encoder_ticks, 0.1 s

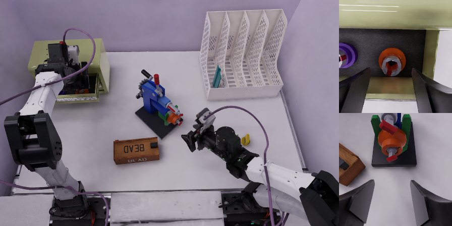R joints 40 58 14 28 -2 0, 245 -93 116, 72 64 -28, 66 -75 -1, 60. L joints 5 101 85 -37 1 0, 441 340 149, 59 4 -81, 7 -100 0, 66. Camera -165 16 952, 51 -4 -86, -4 -100 2
2498,2708,2210,2363,2029,2052,60,2102,3200,3015,1625,2054,2049,66

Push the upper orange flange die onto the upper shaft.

2498,2708,2210,2363,2029,2052,61,2102,3217,3016,1628,2057,2048,66
